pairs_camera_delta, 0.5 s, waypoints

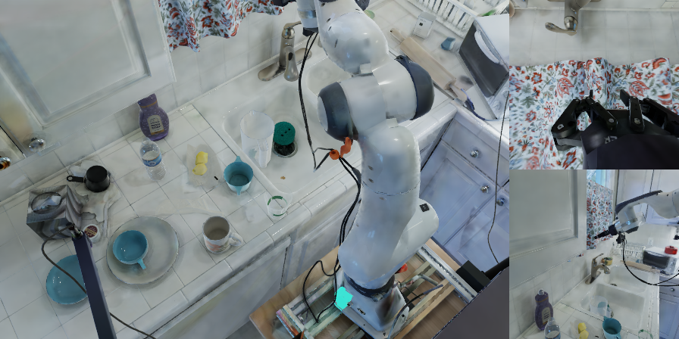R 82 -548 1326, -54 -35 77, -80 51 -33, 64. Camera 1461, 0 -53 -85

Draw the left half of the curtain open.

position x=-20 y=-21 z=+37 rotation rx=+0.2 ry=+0.1 rz=+0.1 grip=+1
